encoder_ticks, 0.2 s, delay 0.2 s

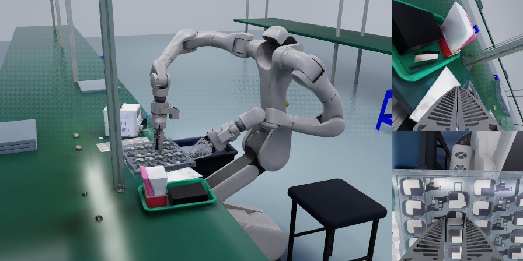R joints 17 -49 -122 -97 -25 41 53, 486 -206 32, 7 1 -100, -6 100 0, 38. L joints 128 2 17 -148 -62 14 43, 434 96 101, 86 -13 -50, 40 -45 80, 0. Camera 958 1625 811, -32 -88 -34, -94 34 0
2241,1485,658,939,1764,2511,2648,38,3503,2067,2240,363,1341,2206,2540,0

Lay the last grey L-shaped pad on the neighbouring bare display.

2311,1451,660,888,1834,2530,2711,38,3503,2067,2240,363,1341,2206,2540,0
